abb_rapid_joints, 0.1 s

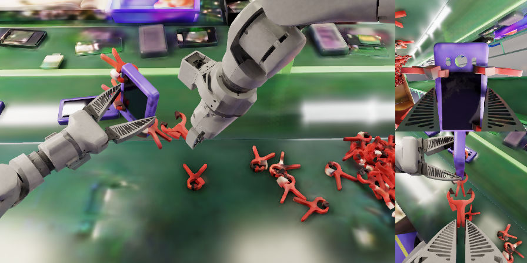R joints 49 -31 -125 -107 142 -49 -19, 496 -1 259, 26 27 -93, 72 -70 0, 17. L joints 27 78 95 -100 127 38 5, 626 145 248, 71 -70 0, 67 68 30, 109. Camera 28 4 813, 67 -1 -75, -2 -100 0
T_ROB_R: MoveAbsJ [49.4,-31.2,-125.2,-106.7,141.9,-49.3,-19.0], vmax, fine, tool0;
T_ROB_R: g_MoveTo 17.2;
T_ROB_L: MoveAbsJ [26.7,78.0,95.4,-100.3,126.6,38.2,4.6], vmax, fine, tool0;
T_ROB_L: g_MoveTo 108.9;

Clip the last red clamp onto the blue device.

T_ROB_R: MoveAbsJ [49.5,-30.5,-124.9,-106.2,142.7,-48.5,-19.7], vmax, fine, tool0;
T_ROB_R: g_MoveTo 0.0;
T_ROB_L: g_MoveTo 69.9;
